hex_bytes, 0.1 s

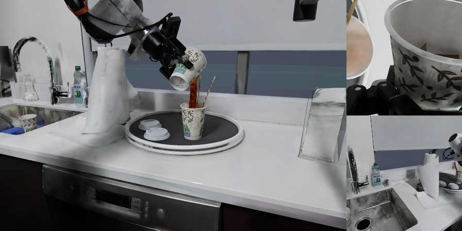R 41 71 697, 66 61 -43, 21 -71 -68, 69. Camera 310, 0 27 96, 100 0 0

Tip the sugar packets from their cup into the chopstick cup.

7CD82B8927A18537DD4FD
